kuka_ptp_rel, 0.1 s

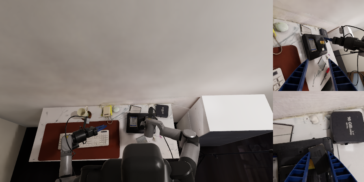R joints -49 -36 67 -96 -18 76 -6, 443 -131 79, 54 -11 -84, -15 -99 3, 40. L joints 7 41 15 -94 -71 -73 -63, 342 245 214, 44 -81 -38, -31 -53 79, 46. Camera 53 -17 1366, 46 0 -89, -3 -100 -2

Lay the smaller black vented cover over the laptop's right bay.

R: PTP_REL {A1 3.31, A2 0.86, A3 -0.53, A4 -2.55, A5 4.28, A6 3.12, A7 3.92}
R: GRIP(24.4)
L: GRIP(45.0)
